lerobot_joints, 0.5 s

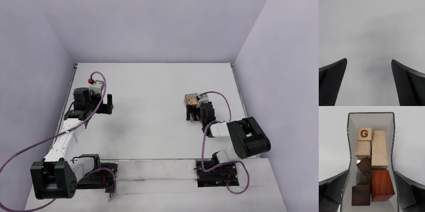R joints 14 85 17 37 5 3, 328 -235 35, 85 13 -51, 15 -99 0, 90. L joints 1 60 40 -19 12 6, 306 277 154, 76 -20 -61, -22 -97 5, 91. Camera -177 15 940, 51 -4 -86, -2 -100 3
{"right_j1.pos": 14.4, "right_j2.pos": 84.7, "right_j3.pos": 16.9, "right_j4.pos": 37.0, "right_j5.pos": 5.1, "right_j6.pos": 3.2, "right_grip.pos": 100, "left_j1.pos": 0.5, "left_j2.pos": 59.8, "left_j3.pos": 40.3, "left_j4.pos": -18.8, "left_j5.pos": 12.2, "left_j6.pos": 5.9, "left_grip.pos": 100}

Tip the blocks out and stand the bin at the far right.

{"right_j1.pos": 14.4, "right_j2.pos": 84.7, "right_j3.pos": 16.7, "right_j4.pos": 37.4, "right_j5.pos": 5.2, "right_j6.pos": 3.2, "right_grip.pos": 43, "left_j1.pos": 0.5, "left_j2.pos": 59.8, "left_j3.pos": 40.3, "left_j4.pos": -18.8, "left_j5.pos": 12.2, "left_j6.pos": 5.9, "left_grip.pos": 100}
